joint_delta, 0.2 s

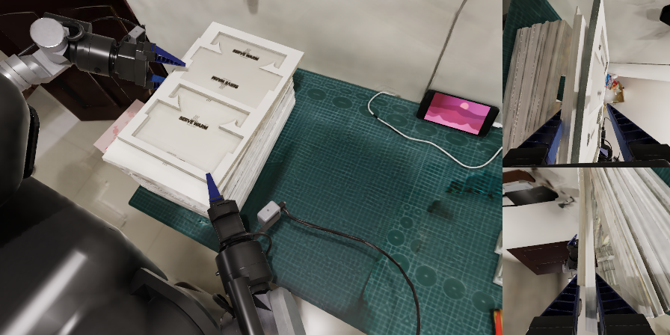R joints 21 -50 35 -129 -1 -17 22, 254 -42 191, 70 72 -3, -10 5 -99, 25. L joints -26 60 -17 -86 120 53 70, 465 178 197, 43 -79 -44, 21 -38 90, 72. Camera 105 -329 798, 31 33 -89, 47 -87 -16

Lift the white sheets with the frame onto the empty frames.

R500500500500500501500475 L511524504502504519506503
